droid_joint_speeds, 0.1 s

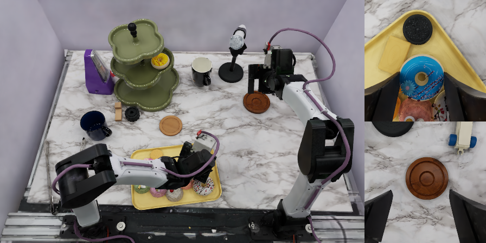R joints 4 103 80 -21 1 0, 477 -275 134, 71 4 -70, 6 -100 0, 86. L joints -68 99 49 1 -28 -29, 208 -36 34, 65 -36 -67, -48 -88 0, 63. Camera -165 16 955, 51 0 -86, 1 -100 0

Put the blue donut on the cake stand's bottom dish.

[0.00, 0.00, 0.00, 0.00, 0.00, 0.00, 0.00, 0.01, -0.21, 0.13, -0.34, 0.01, 0.00, 0.74]
